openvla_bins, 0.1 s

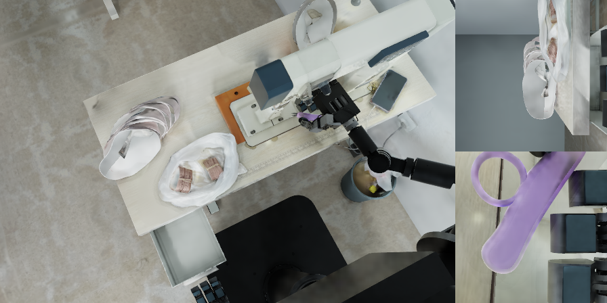R 254 -128 1220, -36 33 87, -3 93 -37, 8, tips -111 -71 126, -100 -100 122, -66 -104 115, -41 -118 109. L -101 456 1055, -49 -84 -24, 37 -45 82, 77, tips -111 54 139, -133 143 136, -108 162 134, -83 181 128. Camera 1211, 0 -28 -96

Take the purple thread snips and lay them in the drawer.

128 132 126 127 125 129 15 128 128 128 128 128 128 128 128 128 128 128 128 128 128 128 128 128 128 171 128 128 128 128 128 128 128 128 128 128 128 128
